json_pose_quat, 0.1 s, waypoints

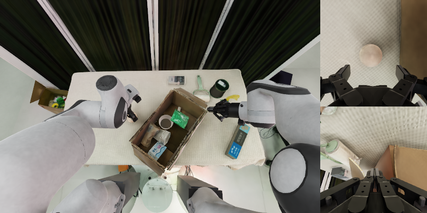R 466 -275 102, 23 71 -67, -95 32 0, 1. L 412 171 118, 0 -1 -100, -67 -75 1, 85. Camera 178 -16 864, 36 3 -93, 6 -100 -1
{"right": {"position": [0.466, -0.275, 0.102], "rotation": [0.329, -0.534, 0.741, 0.239], "gripper": 0.001}, "left": {"position": [0.412, 0.171, 0.118], "rotation": [0.007, 0.934, -0.356, 0.003], "gripper": 0.085}}

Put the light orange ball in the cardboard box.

{"right": {"position": [0.466, -0.275, 0.103], "gripper": 0.000}, "left": {"position": [0.414, 0.175, 0.097], "rotation": [0.005, 0.930, -0.367, 0.004]}}
